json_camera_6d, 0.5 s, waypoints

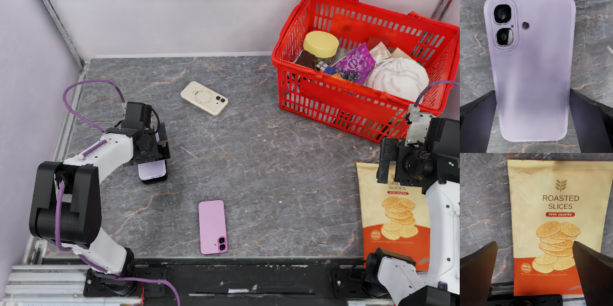R 399 49 867, 8 -9 99, 99 7 -7, 82. L -230 12 1051, -6 1 100, 98 -19 6, 75. Camera 957, -3 -49 -87
{"right": {"position": [0.399, 0.049, 0.867], "rotation": [0.062, -0.994, -0.095, 0.995, 0.069, -0.074], "gripper": 0.082}, "left": {"position": [-0.230, 0.012, 1.051], "rotation": [-0.186, -0.982, 0.002, 0.981, -0.186, 0.062], "gripper": 0.075}}

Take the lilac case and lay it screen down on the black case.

{"right": {"position": [0.398, 0.049, 0.867], "rotation": [0.062, -0.994, -0.095, 0.995, 0.069, -0.074], "gripper": 0.083}, "left": {"position": [-0.226, 0.019, 1.058], "rotation": [-0.161, -0.987, 0.011, 0.986, -0.160, 0.038], "gripper": 0.058}}
